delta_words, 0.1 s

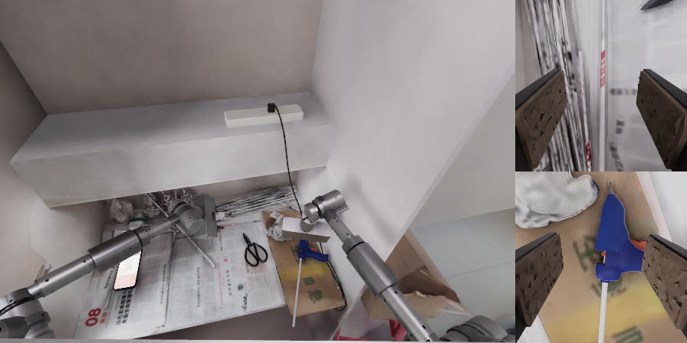R 171 794 499, 8 94 32, 98 -3 -18, 52. L -145 805 584, 28 85 45, 15 43 -89, 46. Base. Camera 900, 1 68 74, 100 -1 0

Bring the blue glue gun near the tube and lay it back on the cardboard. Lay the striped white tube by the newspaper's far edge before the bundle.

R left 3 up 4 near 3 tipleft 1 open 1 L right 1 up 2 near 1 tipaway 0 close 2 B500500500
